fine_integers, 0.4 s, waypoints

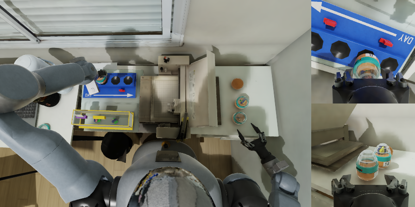R 236 -417 42, 87 39 -30, 41 -91 1, 79. L 507 370 81, 32 13 -94, -34 94 1, 64. Camera 145 9 1002, 22 5 -97, 1 -100 -5
23588,-41667,4156,-23014,-4940,-16937,7913,50744,37024,8118,-4771,27565,1046,6385

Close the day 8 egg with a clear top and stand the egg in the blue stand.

23586,-41666,4156,-23015,-4936,-16940,8032,50494,36870,6919,-4753,27617,991,2226
